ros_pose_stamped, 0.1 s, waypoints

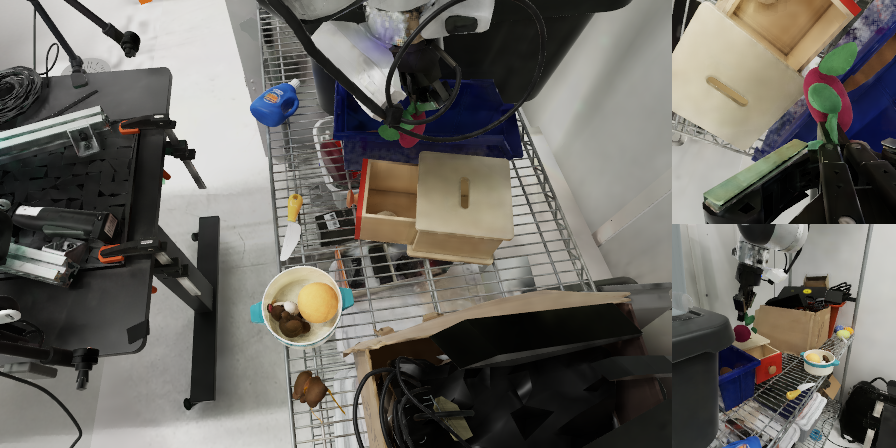R 785 -2 236, 25 10 -96, -49 87 -4, 3. Camera 640 -427 713, 2 45 -89, 100 -7 -1
pose: {position: {x: 0.7855, y: -0.0025, z: 0.2356}, orientation: {x: -0.254, y: 0.957, z: 0.017, w: 0.135}}
gripper: {position: 0.0032}

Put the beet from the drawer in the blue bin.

pose: {position: {x: 0.7931, y: 0.0114, z: 0.2424}, orientation: {x: -0.364, y: 0.914, z: -0.001, w: 0.179}}
gripper: {position: 0.0000}
